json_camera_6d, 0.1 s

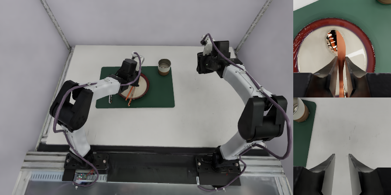R 280 -153 871, -15 -28 95, 98 -18 10, 28. L -57 -104 943, 28 -33 90, 93 32 -17, 12. Camera 853, -1 -49 -87
{"right": {"position": [0.280, -0.153, 0.871], "rotation": [-0.145, -0.942, -0.303, 0.979, -0.181, 0.096], "gripper": 0.028}, "left": {"position": [-0.057, -0.104, 0.943], "rotation": [0.235, -0.887, -0.397, 0.930, 0.325, -0.174], "gripper": 0.012}}

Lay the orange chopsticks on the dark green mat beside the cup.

{"right": {"position": [0.280, -0.153, 0.871], "rotation": [-0.144, -0.942, -0.302, 0.979, -0.180, 0.097], "gripper": 0.028}, "left": {"position": [-0.015, -0.101, 0.948], "rotation": [0.170, -0.913, -0.371, 0.964, 0.232, -0.130], "gripper": 0.000}}
